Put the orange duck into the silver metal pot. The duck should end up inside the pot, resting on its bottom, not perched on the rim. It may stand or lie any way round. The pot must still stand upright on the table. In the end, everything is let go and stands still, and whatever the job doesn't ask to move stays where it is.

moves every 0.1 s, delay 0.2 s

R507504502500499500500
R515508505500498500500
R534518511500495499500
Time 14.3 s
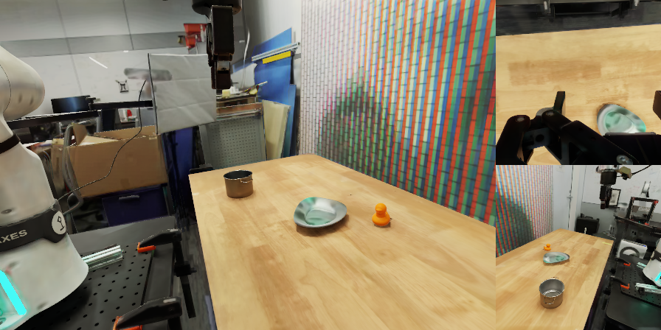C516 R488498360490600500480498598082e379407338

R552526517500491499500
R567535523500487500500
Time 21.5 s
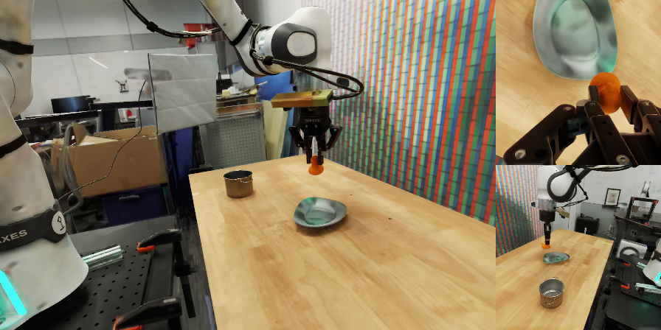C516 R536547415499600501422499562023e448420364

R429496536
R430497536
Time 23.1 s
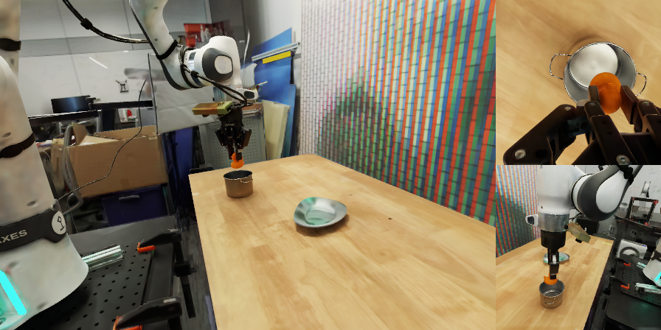C516 R484550453499600500422499562023e432415373

R498497497
R499498498
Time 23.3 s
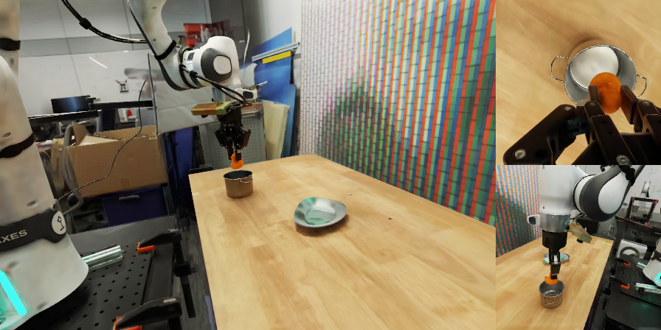C516 R483550452500600500422500562023e431414373

hold
hold
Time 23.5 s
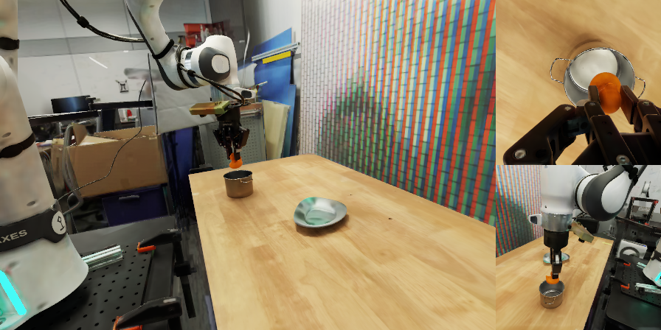C516 R483549452500600500421500562023e430414372

R501502501
R501502502
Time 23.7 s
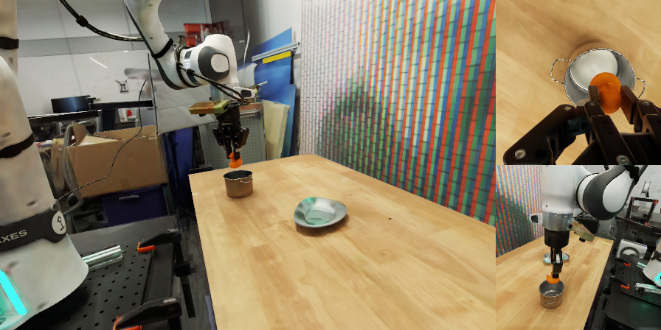C516 R483549452500600500422500562023e430413372

R501502502
R500502502
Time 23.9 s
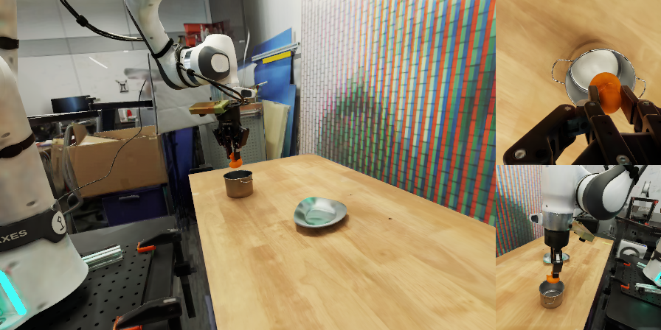C516 R483549451500600500422500562023e430413372

R501502502
R501501502
R501502502
R502508503
R503514505
R503528505
R504540505
R504545504
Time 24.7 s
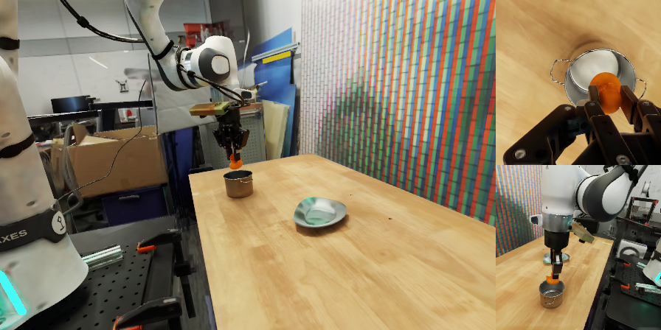C516 R483550452500600501421500562023e431414372

R504546503
R505540503
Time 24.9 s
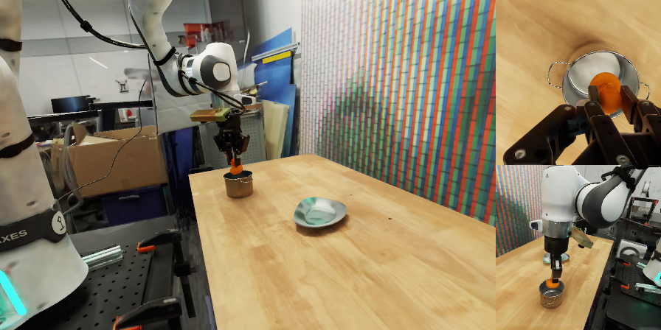C516 R482555452500600501421500561023e434416374

R505533504
R505524504
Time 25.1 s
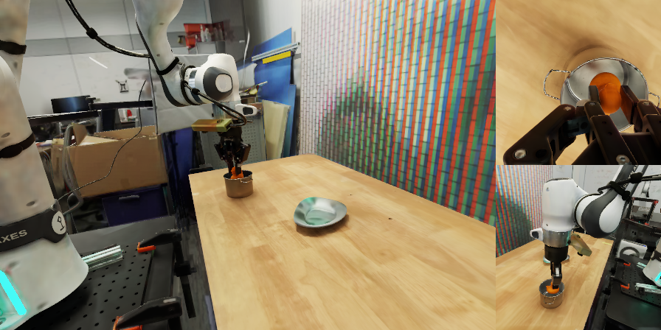C516 R482562452500600501421499562023e437419377

R505517505
R504510504
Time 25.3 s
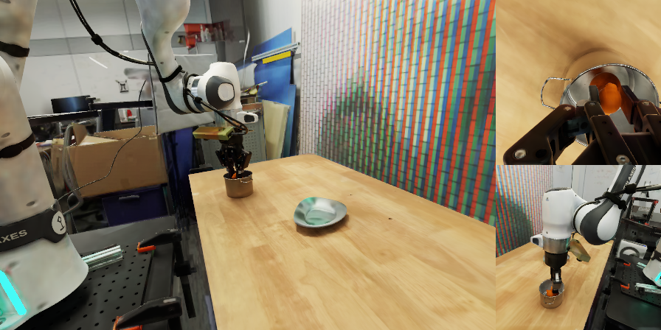C516 R482567452499600501421499562023e439421379

R504505504
R504502503
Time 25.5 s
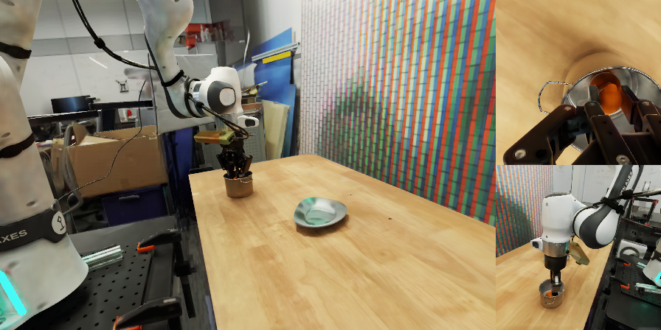C516 R482570452499600501421498562023e441423380

R504501503
R504500502
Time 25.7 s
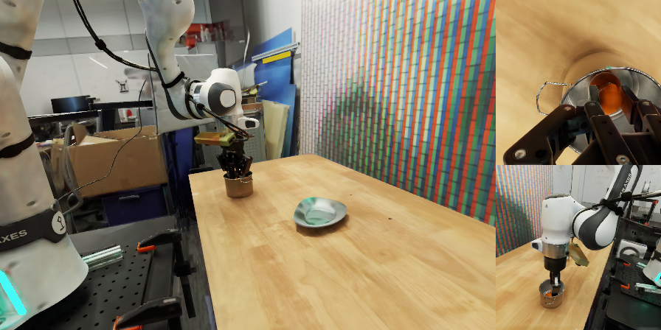C516 R483571452499600501421498562023e441423380

R504501502
R503501502
